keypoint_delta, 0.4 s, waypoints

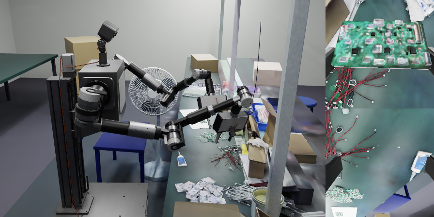R 298 694 1449, -19 94 29, -91 -6 -40, 70. L 285 670 1573, 14 80 -59, -98 0 -22, 72. Base. Camera 883, 0 34 94, 100 0 0

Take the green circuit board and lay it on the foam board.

R504475489485503493498499487 L501477527515490491491489485 B500500500
